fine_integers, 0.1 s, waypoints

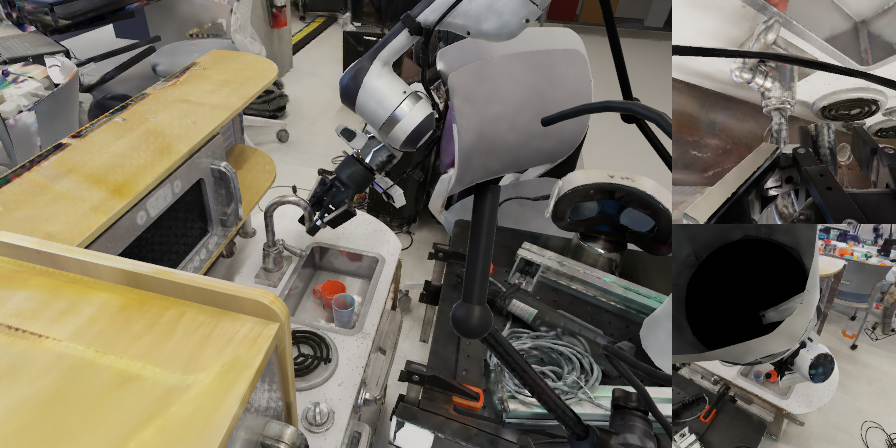R 626 -162 128, 51 53 -68, -71 71 3, 36. Camera 315 546 698, 27 -76 -59, -94 -34 0
62581,-16201,12811,-8879,21766,4236,3638

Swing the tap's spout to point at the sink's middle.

61896,-14283,13709,-8679,21737,3801,3616
